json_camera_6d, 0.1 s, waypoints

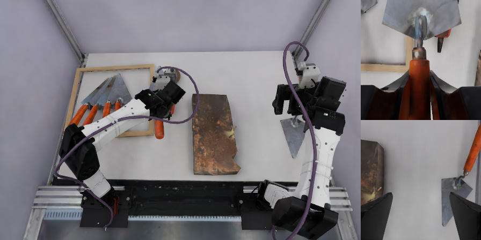R 377 -65 813, -5 -43 90, 100 -9 1, 88. L -86 -37 936, -13 -20 97, 99 -1 13, 26. Camera 964, -3 -47 -88
{"right": {"position": [0.377, -0.065, 0.813], "rotation": [-0.077, -0.897, -0.436, 0.996, -0.093, 0.015], "gripper": 0.088}, "left": {"position": [-0.086, -0.037, 0.936], "rotation": [0.018, -0.979, -0.203, 0.991, -0.009, 0.133], "gripper": 0.026}}

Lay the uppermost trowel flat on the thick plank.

{"right": {"position": [0.377, -0.063, 0.815], "rotation": [-0.111, -0.906, -0.409, 0.990, -0.137, 0.035], "gripper": 0.060}, "left": {"position": [-0.060, -0.023, 0.910], "rotation": [-0.039, -0.962, -0.271, 0.985, -0.083, 0.152], "gripper": 0.000}}
